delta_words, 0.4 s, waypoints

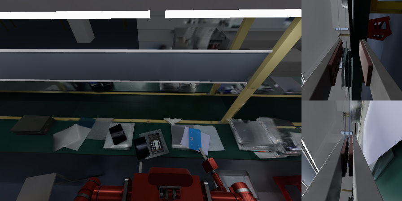R 411 1068 404, -30 -5 95, 3 100 6, 1. L -101 1132 308, 5 1 100, 0 100 -1, 22. Camera 1137, -1 74 68, 100 2 0

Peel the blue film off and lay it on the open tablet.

R left 120 down 10 near 20 tipnear 1 ccw 6 tipleft 2 close 1 L right 0 tipaway 0 close 1
